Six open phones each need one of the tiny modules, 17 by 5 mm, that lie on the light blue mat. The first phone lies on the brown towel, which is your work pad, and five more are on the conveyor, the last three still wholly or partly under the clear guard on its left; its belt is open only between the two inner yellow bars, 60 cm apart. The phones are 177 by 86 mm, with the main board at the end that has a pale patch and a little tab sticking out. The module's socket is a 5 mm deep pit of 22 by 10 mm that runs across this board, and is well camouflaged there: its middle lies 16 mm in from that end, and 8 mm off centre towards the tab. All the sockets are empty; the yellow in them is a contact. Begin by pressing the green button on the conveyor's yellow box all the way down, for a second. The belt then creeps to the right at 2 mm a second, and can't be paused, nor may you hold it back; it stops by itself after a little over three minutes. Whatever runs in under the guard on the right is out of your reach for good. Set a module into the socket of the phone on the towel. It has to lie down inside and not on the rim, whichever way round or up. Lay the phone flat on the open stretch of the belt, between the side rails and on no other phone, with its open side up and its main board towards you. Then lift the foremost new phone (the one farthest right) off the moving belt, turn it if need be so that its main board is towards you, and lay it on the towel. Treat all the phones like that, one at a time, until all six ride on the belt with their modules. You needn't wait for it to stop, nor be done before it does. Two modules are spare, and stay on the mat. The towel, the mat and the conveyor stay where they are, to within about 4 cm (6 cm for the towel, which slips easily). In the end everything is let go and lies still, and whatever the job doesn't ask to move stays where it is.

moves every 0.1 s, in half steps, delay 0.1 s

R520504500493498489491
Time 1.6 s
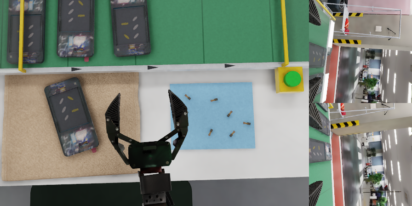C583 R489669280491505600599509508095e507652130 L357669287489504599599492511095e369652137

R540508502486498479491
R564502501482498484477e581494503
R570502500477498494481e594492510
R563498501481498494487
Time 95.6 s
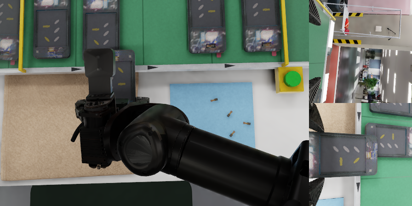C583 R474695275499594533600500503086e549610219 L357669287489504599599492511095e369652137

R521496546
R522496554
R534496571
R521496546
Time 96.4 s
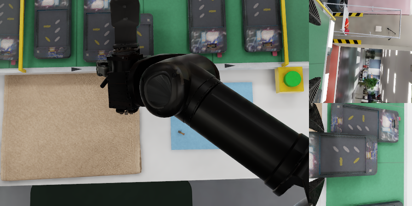C583 R484695295498594533600501503086e545605224 L357669287489504599599492511095e369652137

R521500544
R524506554
R534502567
R525500544
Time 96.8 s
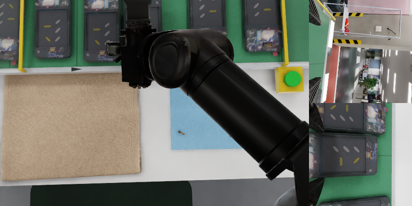C583 R489695306498594534600501503086e541603227 L357669287489504599599492511095e369652137

R518508532
R515516530
R518514532
R515510526
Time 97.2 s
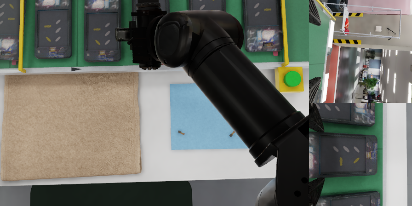C583 R493697313499594534600501502086e536603230 L357669287489504599599492511095e369652137

R508504517
R505508509
R503510508
R503514506
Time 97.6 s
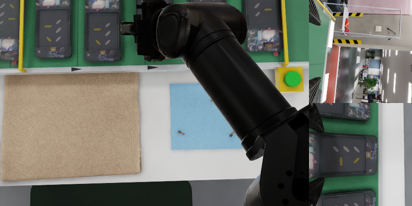C583 R494699316499594534600500502086e532603231 L357669287489504599599492511095e369652137

R503514506
R502512504
R502512502
R500514500
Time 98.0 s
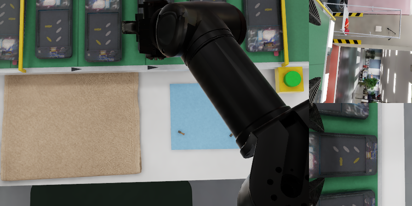C583 R495701317499594534600500502086e530603232 L357669287489504599599492511095e369652137

R498508500500500500514
R498502500500500500509
R498500500500500500508
R498500500500500500505
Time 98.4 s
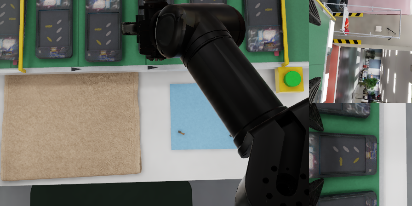C583 R495703317499594534600500502091e530604232 L357669287489504599599492511095e369652137

hold
hold
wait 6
R497486494
R495470489
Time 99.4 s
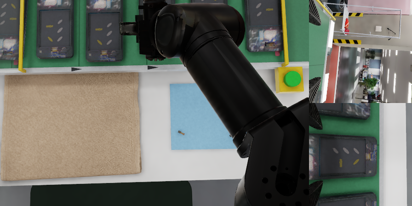C583 R495702317499594534600500502094e530604232 L357669287489504599599492511095e369652137

R474462485
R458462483
R436474481
R430486484
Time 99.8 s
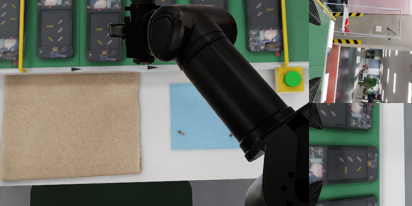C583 R489696314500594534600500501094e533603231 L357669287489504599599492511095e369652137

R436494485
R444500486
R455500491
R457502491e478518500
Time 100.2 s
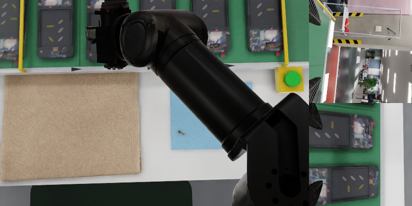C583 R478694312500594534600500502094e529604232 L357669287489504599599492511095e369652137

R467502492500502500500e482518500
R475504495
R479502496
R481500496
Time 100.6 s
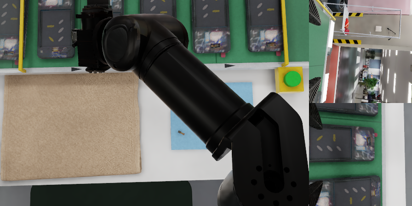C583 R471694310500594534600500501094e525606232 L357669287489504599599492511095e369652137

R485502496
R485502496
R485502496
R485502496
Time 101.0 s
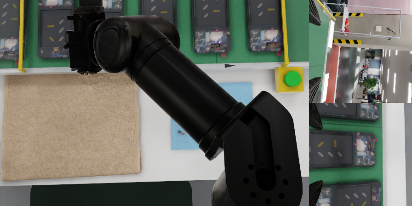C583 R468694310500594534600500501094e524606233 L357669287489504599599492511095e369652137

R492502497
hold
hold
hold
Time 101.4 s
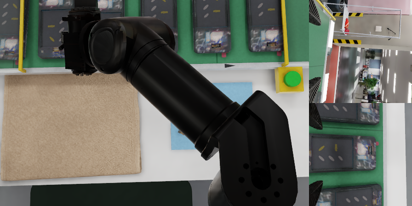C583 R466694309500594534600500501094e522607233 L357669287489504599599492511095e369652137

hold
R498512504
R499524510
R499534510
R503538512
R503532508
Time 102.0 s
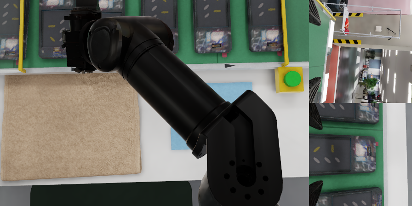C583 R466699312499594534600501501094e519608233 L357669287489504599599492511095e369652137

R505524506
R502512502500498500475
R500506500500498500475
R500502500500500500479
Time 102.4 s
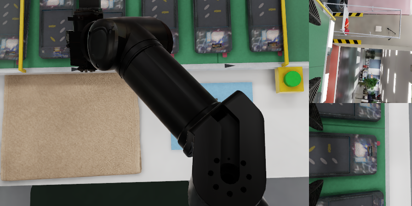C583 R466703313499594534600501501089e516609233 L357669287489504599599492511095e369652137

R502502500500500498485
R502502500500500498485
R500502500500500500484
R500484496500496500490
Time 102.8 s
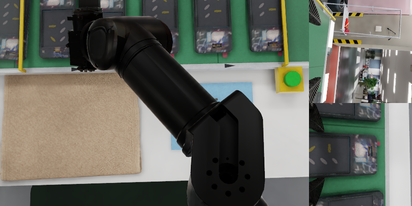C583 R466703313500594534600500501086e516608233 L357669287489504599599492511095e369652137

R499466494
R498452486500486500490
R494448479502476502490
R495460470502468502490
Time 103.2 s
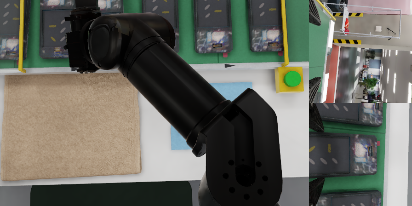C583 R466697310498594533600500508086e520606234 L357669287489504599599492511095e369652137

R492474467500462500490
R494486468500460500490
R497492472502460500490e524490495
R501496472502460498490e520492496
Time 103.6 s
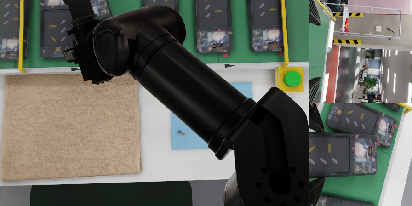C583 R465693303488594532594500534086e527602233 L357669287489504599599492511095e369652137

R493496471500460500490
R495496472500460500490
R499496474500460500490
R499498472500462500490
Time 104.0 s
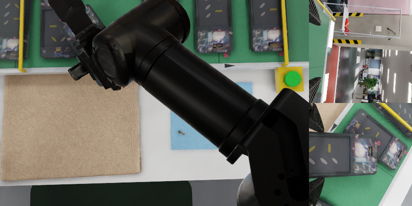C583 R463692297479594527580501560086e530599233 L357669287489504599599492511095e369652137

R499496472502460498490
R499498470502460498490
R499498470500460500490
R499498472500460500490
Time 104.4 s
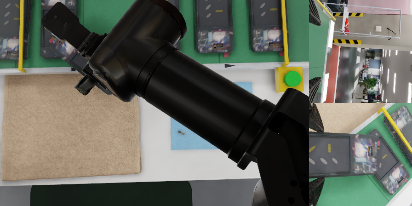C583 R462692291472594520559500580086e533595232 L357669287489504599599492511095e369652137

R501498472500460498490
R499498470500460498490
R499500472502462500490e515492494
R501500472502462500490e515496494
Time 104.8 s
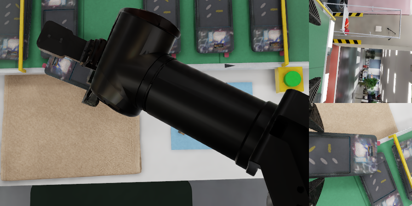C583 R462692286468594511534500594086e536591232 L357669287489504599599492511095e369652137

R498500468500460500490
R498500468500460498490
R501500470500460498490
R501500470500460500490
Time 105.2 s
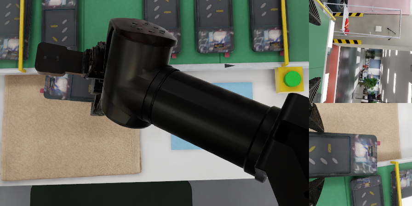C583 R461692280466594502505500600086e538590231 L357669287489504599599492511095e369652137

R503500472500462500490
R503500472500462498490
R501500470500460498490
R499500470500460500490
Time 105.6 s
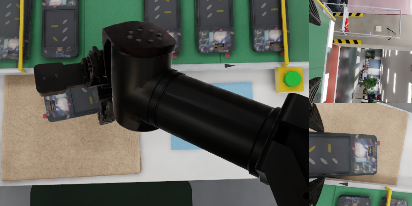C583 R461692274467594492477500597086e538588231 L357669287489504599599492511095e369652137

R501500474500462500490e500506500
R501500476500462498490
R497500472500462500490
R499506474500460500490
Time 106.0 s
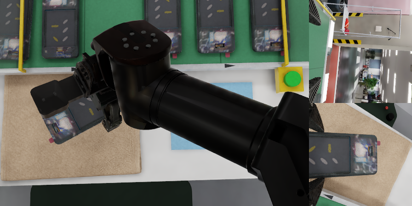C583 R460692267470594483450500586086e537588232 L357669287489504599599492511095e369652137

R502510478500460498490
R502516486500462498490
R503522488500462500490
R505528491500462500490
